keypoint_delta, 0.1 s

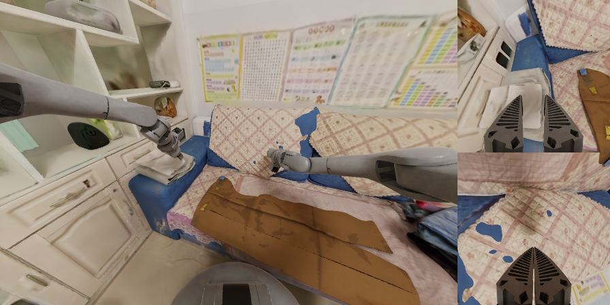R 286 460 794, 3 40 92, -96 -23 13, 0. L -314 406 665, -17 74 65, 87 43 -26, 59. Base. Camera 705, 0 50 87, 100 0 0

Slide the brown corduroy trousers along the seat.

R509504514505494502505495502 L500500500504502499496498501 B500500500
